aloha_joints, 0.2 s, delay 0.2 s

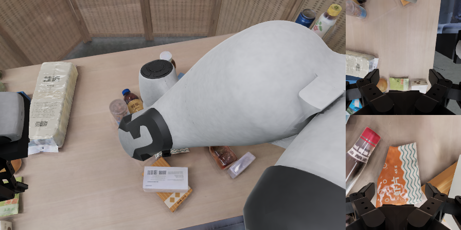R joints 36 21 -9 -135 13 149 67, 424 -31 38, -13 0 -99, -99 9 13, 85. L joints 0 -41 -1 -153 1 112 44, 332 252 324, 1 2 -100, -100 -1 -1, 85. Camera 150 -1 770, 44 -9 -89, -21 -98 0
[0.004, -0.713, -0.009, -2.670, 0.014, 1.963, 0.766, 1.00, 0.629, 0.363, -0.150, -2.364, 0.228, 2.603, 1.162, 1.00]

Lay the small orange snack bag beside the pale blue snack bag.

[0.004, -0.713, -0.009, -2.670, 0.014, 1.963, 0.766, 1.00, 0.649, 0.347, -0.166, -2.475, 0.172, 2.806, 1.193, 1.00]
